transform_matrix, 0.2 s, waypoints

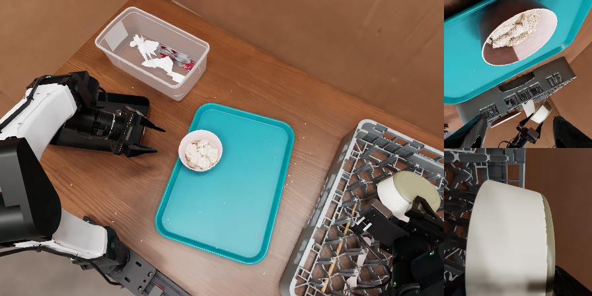R 428 -239 182, 91 6 -41, 41 2 91, 49. L 272 309 157, 42 -68 -60, 88 13 46, 45. Camera 133 27 773, 31 21 -93, 55 -84 -1
right matrix: -0.066 0.409 0.910 0.428 0.998 0.024 0.062 -0.239 0.004 0.912 -0.409 0.182; gripper: 0.049
left matrix: 0.239 0.878 0.415 0.272 0.719 0.128 -0.683 0.309 -0.653 0.462 -0.601 0.157; gripper: 0.045

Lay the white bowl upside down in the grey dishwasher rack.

right matrix: -0.076 0.432 0.899 0.424 0.997 0.027 0.072 -0.239 0.007 0.901 -0.433 0.172; gripper: 0.044
left matrix: 0.239 0.878 0.415 0.272 0.720 0.127 -0.683 0.310 -0.652 0.462 -0.601 0.157; gripper: 0.046
